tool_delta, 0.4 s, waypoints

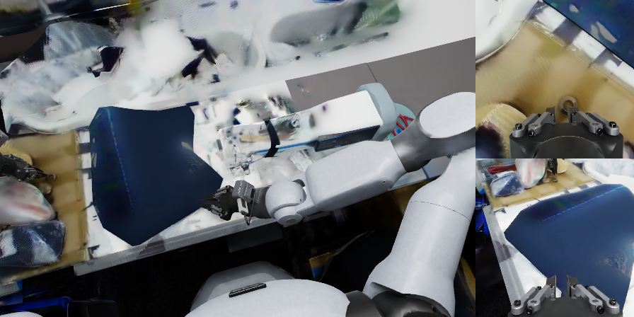R -100 877 208, -72 67 17, 22 -1 98, 17. L -626 928 315, 13 98 17, 80 0 -60, 19. Camera 966, 0 93 37, 100 0 0

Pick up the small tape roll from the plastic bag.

R501501501500500500501 L498500524500500500499
